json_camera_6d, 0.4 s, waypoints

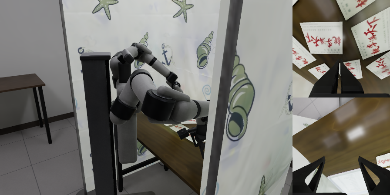R 242 236 918, -1 94 33, -14 -33 94, 89. L 229 101 1401, 4 96 28, -100 5 -1, 3. Base. Camera 616, 0 -94 -34
{"right": {"position": [0.242, 0.236, 0.918], "rotation": [-0.990, 0.034, -0.136, -0.139, -0.326, 0.935], "gripper": 0.089}, "left": {"position": [0.229, 0.101, 1.401], "rotation": [0.021, 0.275, -0.961, -0.999, 0.047, -0.008], "gripper": 0.003}, "base": [0.000, 0.000, 0.000]}

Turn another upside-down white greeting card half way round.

{"right": {"position": [0.242, 0.236, 0.918], "rotation": [-0.990, 0.034, -0.135, -0.139, -0.324, 0.936], "gripper": 0.089}, "left": {"position": [0.221, 0.104, 1.400], "rotation": [0.201, 0.264, -0.943, -0.978, 0.109, -0.178], "gripper": 0.002}, "base": [0.000, 0.000, 0.000]}
